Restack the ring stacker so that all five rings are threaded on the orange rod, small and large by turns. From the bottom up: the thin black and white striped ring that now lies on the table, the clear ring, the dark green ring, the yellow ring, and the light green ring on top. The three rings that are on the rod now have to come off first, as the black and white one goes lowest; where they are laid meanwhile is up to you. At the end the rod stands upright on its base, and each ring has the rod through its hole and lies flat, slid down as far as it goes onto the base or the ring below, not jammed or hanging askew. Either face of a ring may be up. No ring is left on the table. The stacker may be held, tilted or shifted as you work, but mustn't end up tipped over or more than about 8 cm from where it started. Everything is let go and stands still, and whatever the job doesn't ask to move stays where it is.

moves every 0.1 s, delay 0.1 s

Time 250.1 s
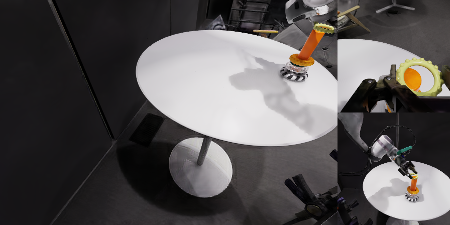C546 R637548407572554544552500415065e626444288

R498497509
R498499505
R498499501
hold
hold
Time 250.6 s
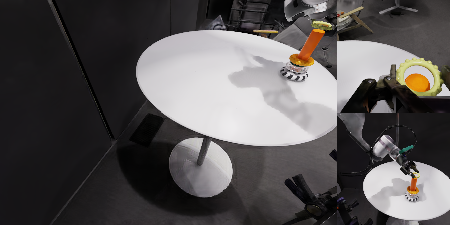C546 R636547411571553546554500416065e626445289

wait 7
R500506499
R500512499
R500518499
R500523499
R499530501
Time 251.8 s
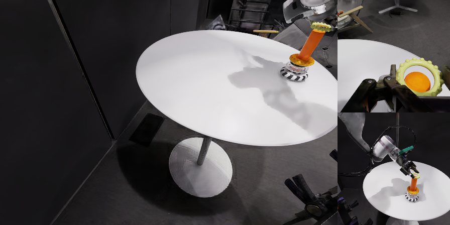C546 R636549410572553545554498416065e625446290

R499535502
R500541503
R500542504
R500539505
R500531506
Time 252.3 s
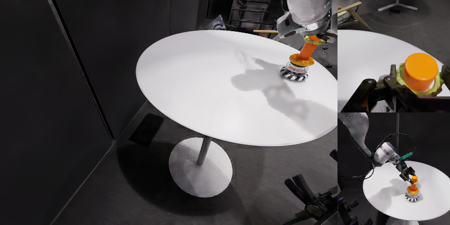C546 R637561409572553545555497416065e623450294

R500526505
R499522505503500501490
R499519504503500501490
R499517503
R499513503
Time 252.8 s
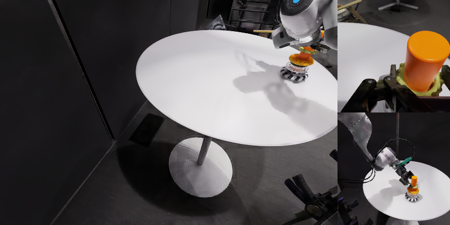C546 R637570409572553545555497417065e621454298

R499512503
R499512503
R499513502
R499513502
R499511502
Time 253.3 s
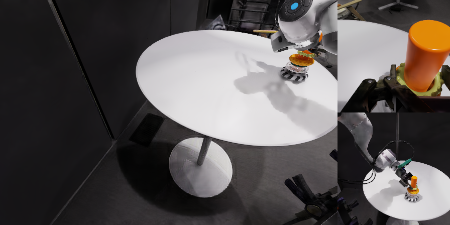C546 R637573409572553546555497417065e621455299

R499508503
R499506503
R499505503
R499505503
R499505503
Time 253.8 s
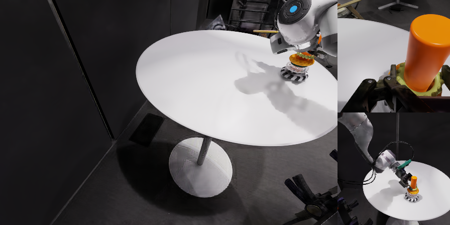C546 R637574409572553546555498417065e621456299

R499505503
R499504502
R499502501
hold
hold
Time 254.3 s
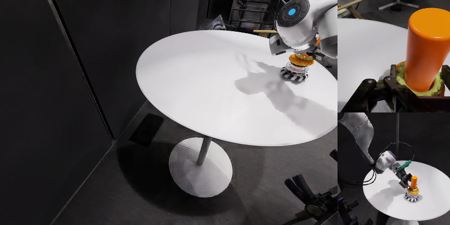C546 R637575409571553546554500416065e620457300

hold
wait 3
R500499500500500500517
R500499500500500500517
R500499500500500500517
R500499500500500500509
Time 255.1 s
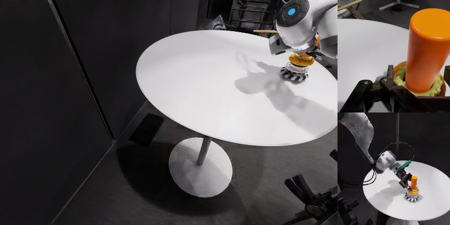C546 R637575410571553546554500416077e620457300

hold
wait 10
R494497495499500500506
R488495491499500500506
R479490485499500500505
R473487479
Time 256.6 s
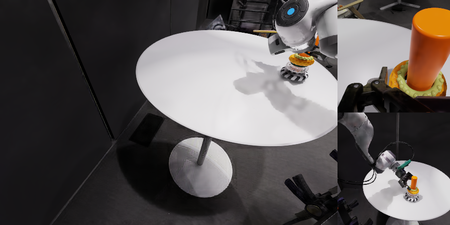C546 R635575410571553547555500417088e619456299

R470483472
R471481468499503500500
R477483469498504500500
R483485471498504499500
R488487473498504499500
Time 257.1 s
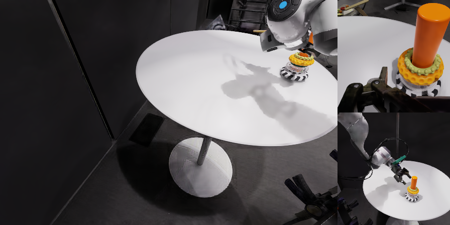C546 R623569405569553549557502418088e617453295

R490489476498503499500
R492491477497503499500
R494492479497503499500
R496493481497504499500
R497494482497503499500
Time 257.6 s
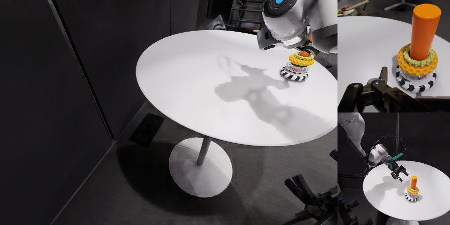C546 R618566401570552549557502418088e616451292

R497494482497503499500
R496494482497503499500
R497494482497503499500
R499495483497503499500
R501496484497503499500
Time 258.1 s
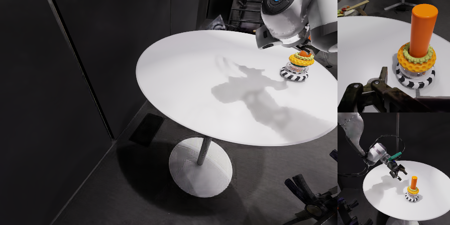C546 R615565400570552549557502418088e616450291

R503497485497503499500
R503498486497503499500
R502498489497502499500
R501499493
R501499497
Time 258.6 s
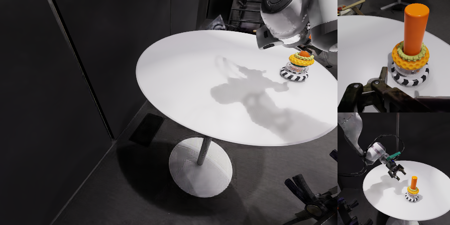C546 R615564396571553547555501416088e616449290

hold
hold
R501501501
hold
hold
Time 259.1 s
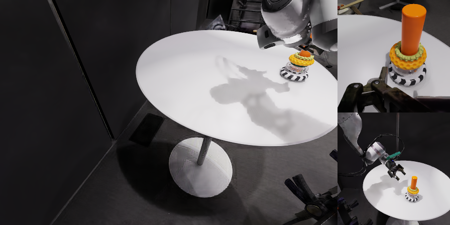C546 R616564396571553546554499416088e617449289

hold
hold
hold
hold
hold
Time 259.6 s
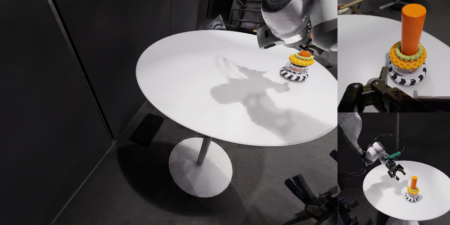C546 R616564396571553546554499416088e617449289

hold
hold
hold
hold
hold
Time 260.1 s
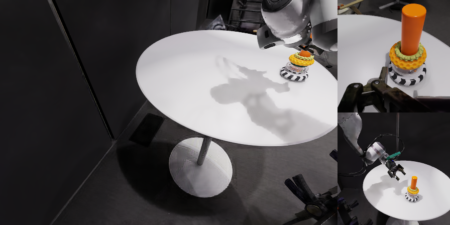C546 R616564396571553546554499416088e617449289

hold
hold
hold
hold
hold
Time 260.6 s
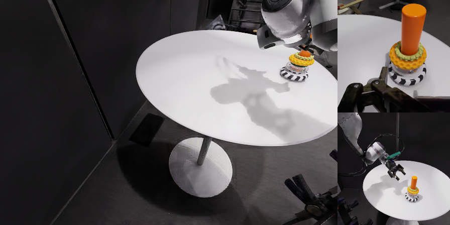C546 R616564396571553546554499416088e617449289

done
